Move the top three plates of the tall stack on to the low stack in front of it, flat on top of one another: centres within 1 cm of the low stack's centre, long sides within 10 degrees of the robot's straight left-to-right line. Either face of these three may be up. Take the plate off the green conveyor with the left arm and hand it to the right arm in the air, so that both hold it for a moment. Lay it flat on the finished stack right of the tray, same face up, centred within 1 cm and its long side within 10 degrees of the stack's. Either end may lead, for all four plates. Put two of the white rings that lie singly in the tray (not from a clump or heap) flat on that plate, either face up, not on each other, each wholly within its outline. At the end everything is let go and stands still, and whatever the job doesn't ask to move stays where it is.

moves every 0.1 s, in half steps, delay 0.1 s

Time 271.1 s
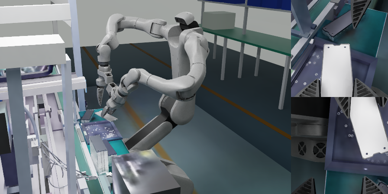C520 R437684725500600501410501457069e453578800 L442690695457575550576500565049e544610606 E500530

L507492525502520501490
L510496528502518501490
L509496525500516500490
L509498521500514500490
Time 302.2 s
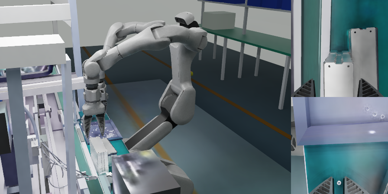C520 R426715743501600502404501471014e457592806 L438681607499600499593501537065e510553626 E500530

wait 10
L500504500
R499502497 L500510500
L501514503
L501518503
R499502497499498502494 L499518502
R499502497499498502494 L501518503
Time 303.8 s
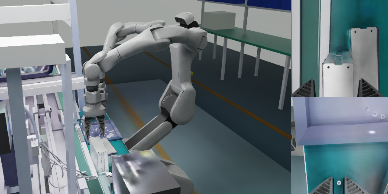C520 R426715743500600502404501471012e457592806 L438683607499600499593501537065e510554626 E500530

L499514502
L497510501
R500502500500500500495 L497504501
R500502500500500500495
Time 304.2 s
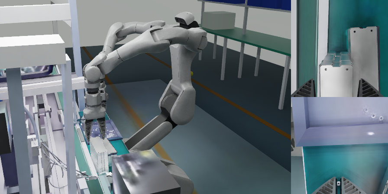C520 R426715742500600502404500471002e457592806 L439685607500600500593500537065e509556626 E500530

hold
hold
R499490502 L496500500499502502460
R499478502 L497500501500502500460
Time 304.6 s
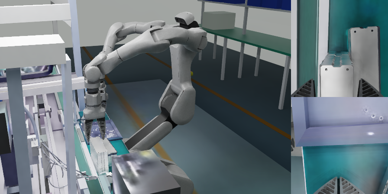C520 R426715742500600501404500471000e457591806 L438686607499600499593501537057e509556626 E500530

R496466509 L499502502500502500460e494496510
R493462517 L500500500500500500460
R490464518 L500498500500500500460
R492474514
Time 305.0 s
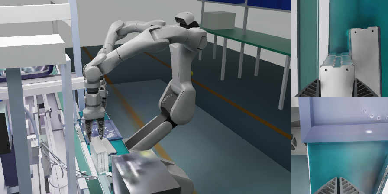C520 R425709744500600501405500470000e458589809 L438686608499600499593501536049e509555627 E500530

R494486508 L501494498
R498494506 L501490498
R498496506 L501486498
R498496506 L501484498
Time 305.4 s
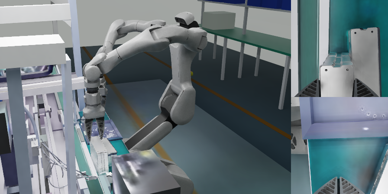C520 R425708744500600501404500470000e459587810 L438685608499600499593501536049e509555627 E500530

R498498504 L503482499
L502484501
L503486499
L504492500
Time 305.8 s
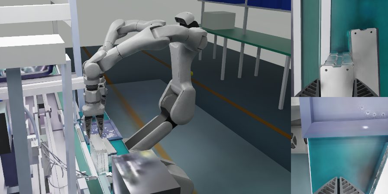C520 R425707745500600501404500471000e459587810 L438681608499600499593501536049e509553627 E500530

L504498500
L504500500
L503500497
L503500497
L503500499
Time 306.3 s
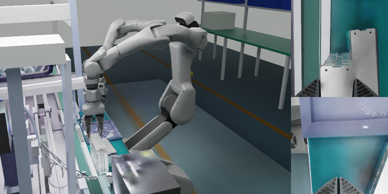C520 R425707745500600501404500471000e459587810 L438681607499600499593501536049e510552627 E500530

L502500501
hold
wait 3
R492498503500504500500 L502500505
R484498506500508500500 L506500511
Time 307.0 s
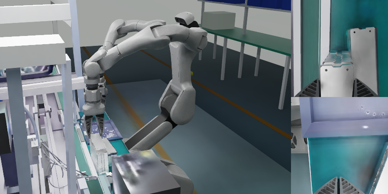C520 R425707745500600501404500471000e459587810 L438681608499600499593501536049e510552627 E500530

R468496510500516500500 L510502522
R458492513498524499500 L514502530499498502490
R449494518498530499500 L518500536
R444494520499532497500 L519498536500496500490
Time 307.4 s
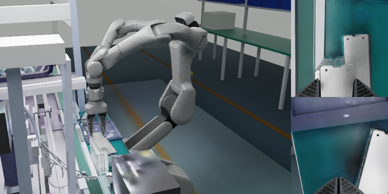C520 R417706748500600501401500483000e458588809 L441681613499600499593501536049e511549626 E500530

R446496521501530498500 L519498538
R452496517500528500500 L519500538
R463504511498518499500 L516498539499498502490
R468512508498508499500 L516498539
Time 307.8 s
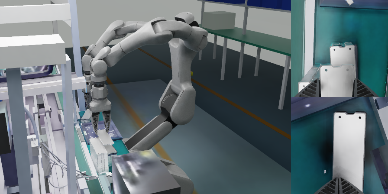C520 R407705753500600502400500503000e457589807 L445681620500600499592501538049e513546626 E500530

R500500500500500500500 L500500500
R500500500500500500500 L500500500
R495500502
R491502501 L502502505
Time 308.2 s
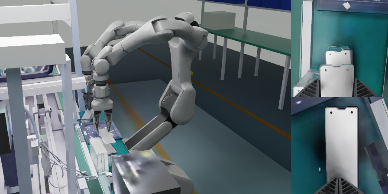C520 R405705754501600502400501505000e457589806 L446681623499600499592501539049e514545626 E500530

R500502494 L496498505
R500502494 L494496508
R500502494 L498500516500498500490
R500502494 L503504523
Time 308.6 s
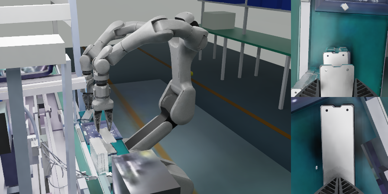C520 R404705755501600502400500506000e457589806 L447681624499600499592501540049e514544626 E500530

R500502496 L503512519
L501518513
L496528505
L491536501
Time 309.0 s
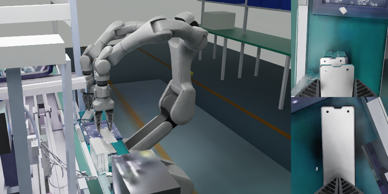C520 R404706754501600502400501506000e457589806 L447684627499600499592501540049e513545627 E500530

L486540496
L484542498
L484534496
L486526496
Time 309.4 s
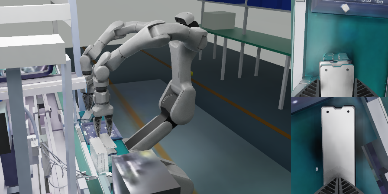C520 R404706754501600502400501506000e457589806 L446691627500600499591500541049e510550627 E500530

L487518499
L491516501
L494510500
L494508500
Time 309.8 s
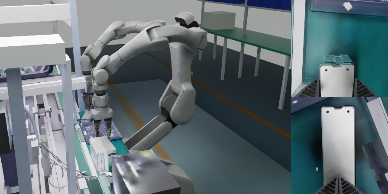C520 R404706754501600502400501506000e457589806 L445695626500600499591500541049e508553628 E500530

L492504499499500502519
L492502499499500502519
L492500499499500502518e503506493
L494500498499500502505e503506493
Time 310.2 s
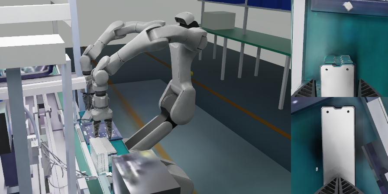C520 R404706754501600502400501506000e457589806 L444695627500600499592501540063e508554628 E500530

L502496496
L501490498
L497476501
L500466500
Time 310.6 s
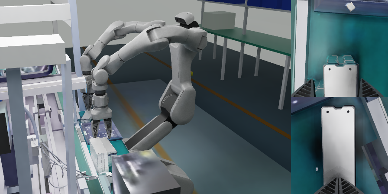C520 R404706754501600502400501506000e457589806 L444694626499600499591501540065e509553627 E500530

L502450501
L503442503
L507432505
L510426506
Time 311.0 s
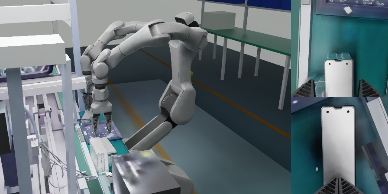C520 R404706754501600502400501506000e457589806 L445683627499600499592501540065e513546627 E500530

L512430507
L512436507e532468485
L507462503e521484487
L500486500
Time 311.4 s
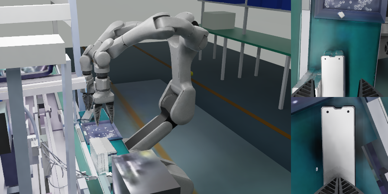C520 R404706754501600502400501506000e457589806 L448673628499600499591501541065e517540626 E500530

hold
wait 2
R512500498499500502540
R521500496500500504540
R541500495501500509540
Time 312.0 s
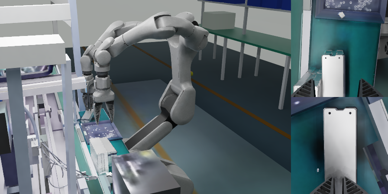C520 R405706753499600501400499504023e457590807 L448672628499600499591501541065e518540625 E500530

R557500493500500511540
R567502495500500511540
R565504499502500512540
R546504504502502505540
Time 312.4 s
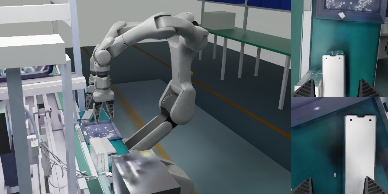C520 R416705750489599500401489503089e461592813 L447672628499600499591501541065e518540625 E500530

R541510506502502501531
R534510501501502503515
R539512501501500503505e502496505
R531510504e501490503
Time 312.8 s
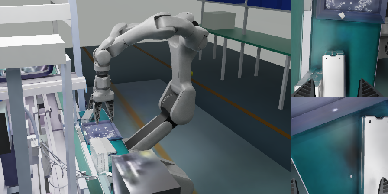C520 R424708751488599501401488504119e463593814 L447672628499600499591501541065e518540625 E500530

R517502496
R510502491
R517506496
R517506496
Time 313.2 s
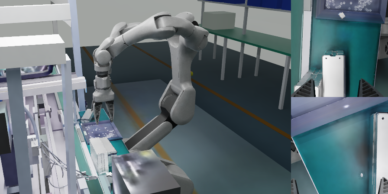C520 R426709750487599501401487504119e463593815 L447672628499600499591501541065e518540625 E500530

R518506499e495486496
R517506501e493484495
R501496492
R496496494
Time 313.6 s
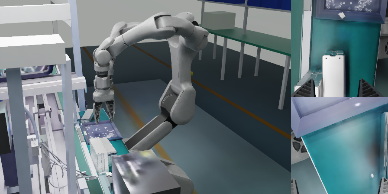C520 R429710750487599502401487504119e462592814 L447672628499600499591501541065e518540625 E500530

hold
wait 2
R502506501
R502514501
R502520501
